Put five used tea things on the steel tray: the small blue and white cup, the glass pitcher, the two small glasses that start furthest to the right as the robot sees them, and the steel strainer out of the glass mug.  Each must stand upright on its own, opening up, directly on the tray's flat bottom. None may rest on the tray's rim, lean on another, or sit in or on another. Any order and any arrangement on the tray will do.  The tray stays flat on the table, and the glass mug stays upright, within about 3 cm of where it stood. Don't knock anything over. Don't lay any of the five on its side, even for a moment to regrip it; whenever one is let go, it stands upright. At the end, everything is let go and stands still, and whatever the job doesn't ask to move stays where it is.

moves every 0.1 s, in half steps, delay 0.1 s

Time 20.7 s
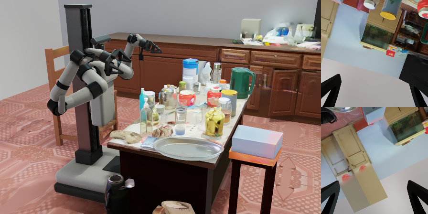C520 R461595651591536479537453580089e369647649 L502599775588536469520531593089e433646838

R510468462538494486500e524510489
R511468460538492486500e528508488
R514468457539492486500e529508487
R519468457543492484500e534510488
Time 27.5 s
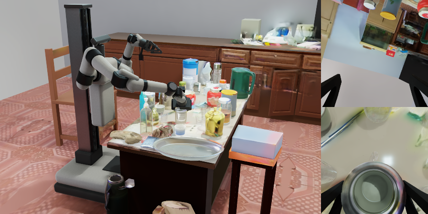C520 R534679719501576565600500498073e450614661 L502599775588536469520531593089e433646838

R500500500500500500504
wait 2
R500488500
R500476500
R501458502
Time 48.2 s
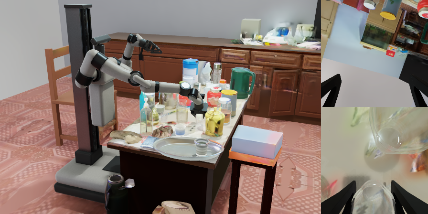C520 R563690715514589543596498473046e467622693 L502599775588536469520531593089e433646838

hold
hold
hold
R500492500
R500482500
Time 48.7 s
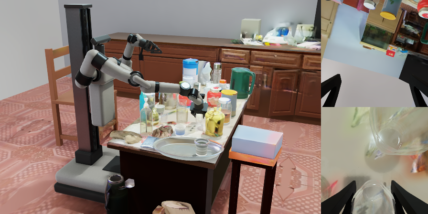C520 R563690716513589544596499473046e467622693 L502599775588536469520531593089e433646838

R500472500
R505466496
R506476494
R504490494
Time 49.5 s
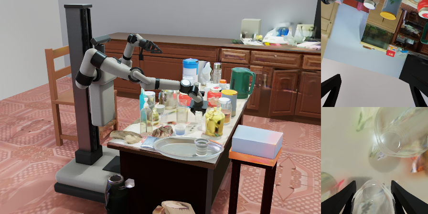C520 R562686716512589544596501473046e467618694 L502599775588536469520531593089e433646838

R505496496
R504496499
hold
hold
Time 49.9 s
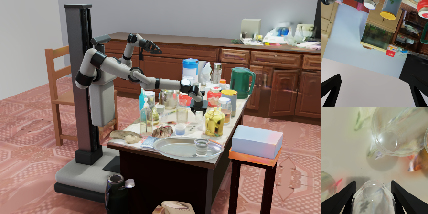C520 R562686716513589544596500473046e467617694 L502599775588536469520531593089e433646838

hold
R500488500
R500476500
R504452501
R508434504
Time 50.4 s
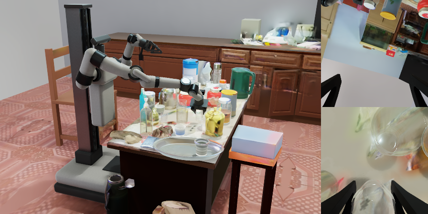C520 R563682715513589544596499473046e467615694 L502599775588536469520531593089e433646838

R509428507
R510432505
R511438494
R507450485
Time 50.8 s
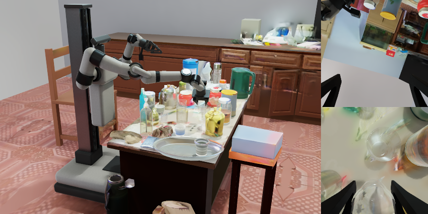C520 R566668716514589543596497474046e467612694 L502599775588536469520531593089e433646838

R501462478
R497468480
R495466462
R491464435
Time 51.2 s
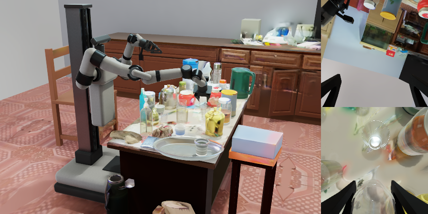C520 R566660709514589543596499472046e467613692 L502599775588536469520531593089e433646838

R482476415e487460464
R476484394e482454457
R472494387500506500500
R469502386498508501500
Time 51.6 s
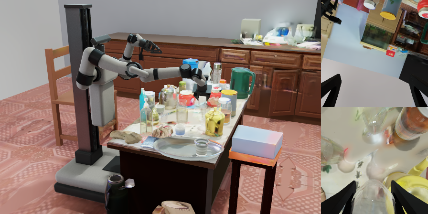C520 R563656693513589544596499473046e465607686 L502599775588536469520531593089e433646838

R461508376498512501500
R455512370500512500500
R447518364498514501500
R443522365499516503500
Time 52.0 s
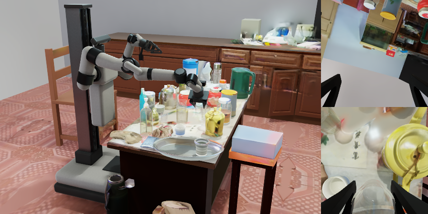C520 R555658668516589543594499467046e461601678 L502599775588536469520531593089e433646838

R435526373501516502500
R429530379502516499500
R413538389503516501500
R406536400500514500500
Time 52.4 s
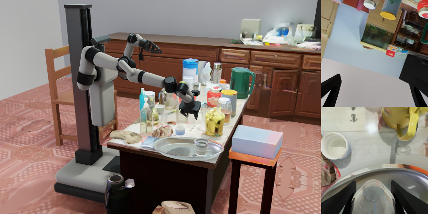C520 R542664643520589541591499458046e456598670 L502599775588536469520531593089e433646838

R403538420500512500500
R405542432504508505500e478494474
R444526463504502505500e486504479
R478512487
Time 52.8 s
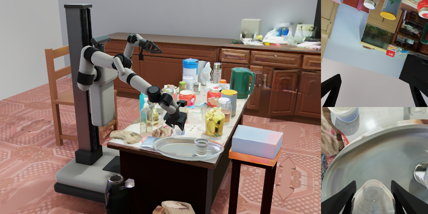C520 R524671627522589540587500451046e452594665 L502599775588536469520531593089e433646838

R497504503
R502502510
R499502509
R499502509
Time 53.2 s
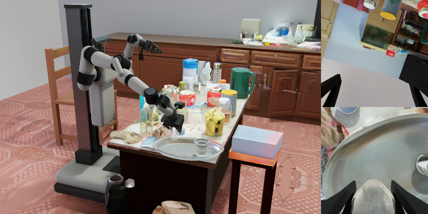C520 R522672625522589540587501450046e451594664 L502599775588536469520531593089e433646838

R500504506
R499504504
hold
hold
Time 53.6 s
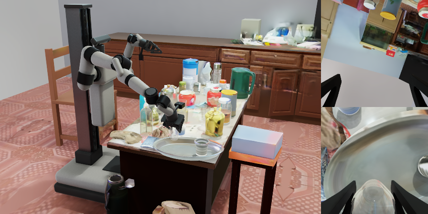C520 R522672625521589541587501451046e451595664 L502599775588536469520531593089e433646838

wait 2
R501498496e499500498
R505494483499502498500e497506492
R506490464496504495500e492512484
R507486449493506492500e489520476
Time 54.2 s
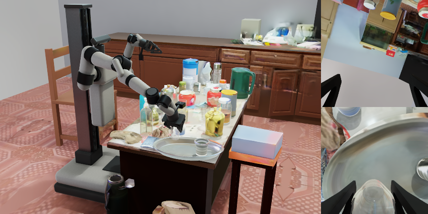C520 R524671625522589540588499453046e450597662 L502599775588536469520531593089e433646838

R500484430491510493500e482526468
R501482425491508493500e478534463
R500482430491506493500e474540458
R493488434492502495500e469542456
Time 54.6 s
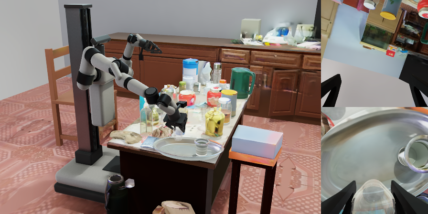C520 R526667615528589535587492451046e448601657 L502599775588536469520531593089e433646838

R488494445492500496500e465544455
R485502459493498498500e461544457
R484510480496494499500e458542460
R480520497499490503500e455542463
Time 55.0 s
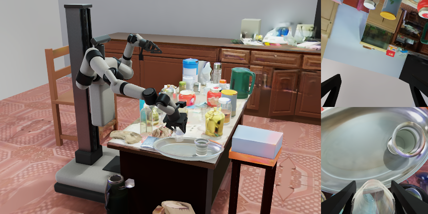C520 R526665607531590531588486454046e441610649 L502599775588536469520531593089e433646838

R472528512500488506500e454538466
R470536528503488508500e450534469
R466540540503486509500e451530471
R461542544506486511500e453526477
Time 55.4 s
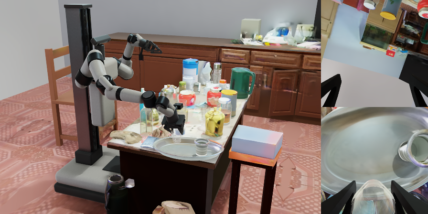C520 R523670612525590535592488464046e433617643 L502599775588536469520531593089e433646838

R458544547509488512500e459522481
R459542547509490512500e464518483
R464536541508490510500e470514487
R469528531505492509500e478508491
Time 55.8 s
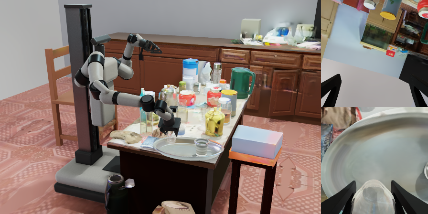C520 R516677623516589542596496473046e425622640 L502599775588536469520531593089e433646838

R478518516503498508500e485504495
R488508507e492500496
R494502500
R495502498
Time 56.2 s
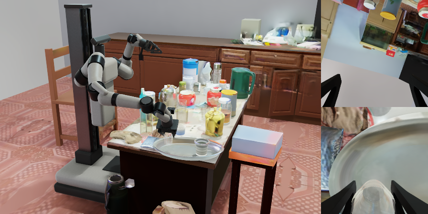C520 R513680627512589544597499476046e423623639 L502599775588536469520531593089e433646838

R495504498
R497504497
R497502497
R497502497
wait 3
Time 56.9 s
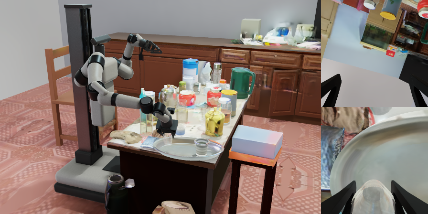C520 R513680627511589544597500475046e423623639 L502599775588536469520531593089e433646838

hold
R499508498
R496516495501498497500
R495528493
R495540493
R500532494e510500505
R506522498e513494506
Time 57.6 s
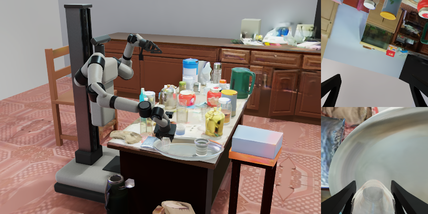C520 R510686624511589544597501475046e423625639 L502599775588536469520531593089e433646838

R510510503
R512502504
R508502504499498496520
R507502502499500498520
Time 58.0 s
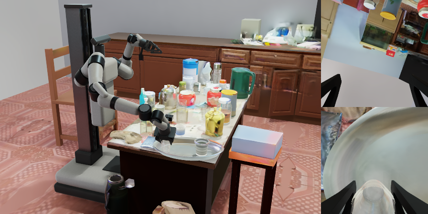C520 R510689624511589544597501475048e424624639 L502599775588536469520531593089e433646838

R505500502499500498513
R505502502
R505500502
R504500501
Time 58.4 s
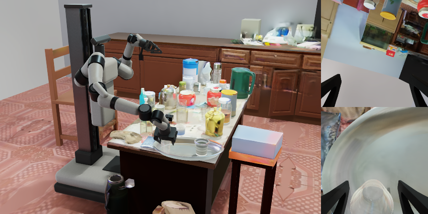C520 R511689624511589544597500474064e424624639 L502599775588536469520531593089e433646838

hold
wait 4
R500488500
R500474500
R501450502
